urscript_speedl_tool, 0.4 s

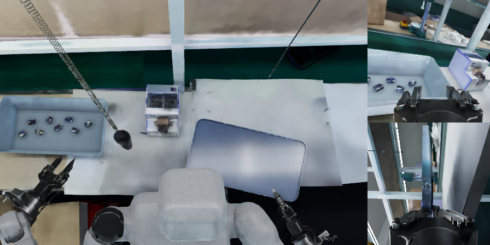R 335 1568 119, -49 -4 87, 0 100 4, 8. L -416 1493 231, 44 40 80, 89 -32 -33, 45. Camera 1654, 0 97 24, 100 0 0

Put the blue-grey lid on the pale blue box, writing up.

speedl(in_tool([-0.039, -0.021, 0.026, 0.07, -0.09, -0.02]), a=5) # right
rq_move(253) # right
speedl(in_tool([-0.010, 0.026, -0.011, -0.06, 0.09, -0.14]), a=5) # left
rq_move(124) # left
